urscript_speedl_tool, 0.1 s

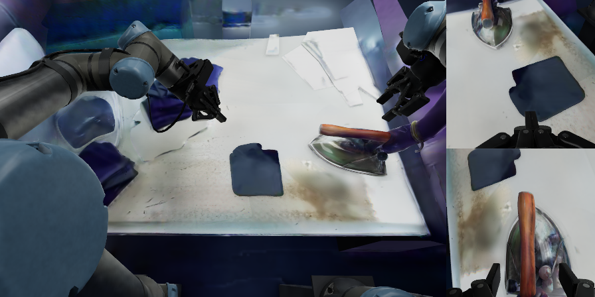R 422 548 409, -36 92 -15, 21 24 95, 70. L -24 584 416, 63 74 -23, -34 0 -94, 0. Camera 747, -3 88 48, 100 3 0

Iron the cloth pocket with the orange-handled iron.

speedl(in_tool([0.003, -0.001, -0.015, 0.00, 0.00, 0.00]), a=5) # right
rq_move(50) # right
speedl(in_tool([0.000, 0.000, 0.000, 0.00, 0.00, 0.00]), a=5) # left
rq_move(255) # left
